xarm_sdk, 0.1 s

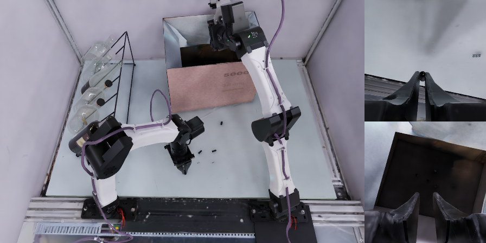R 530 -78 319, 79 31 -53, 37 -93 0, 19. L 148 35 33, -9 -1 -100, 42 -91 -3, 7. Camera -183 9 954, 51 3 -86, 2 -100 -3
right.set_servo_cartesian([529.9, -77.7, 319.5, 179.5, -57.9, 21.8])
right.set_gripper_position(191)
left.set_servo_cartesian([148.0, 35.1, 33.2, -178.3, 4.8, 24.8])
left.set_gripper_position(74)

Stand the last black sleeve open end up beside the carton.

right.set_servo_cartesian([483.2, -89.3, 339.6, 179.7, -54.1, 13.8])
right.set_gripper_position(194)
left.set_servo_cartesian([162.1, 30.6, 51.1, -180.3, -3.0, 18.3])
left.set_gripper_position(0)
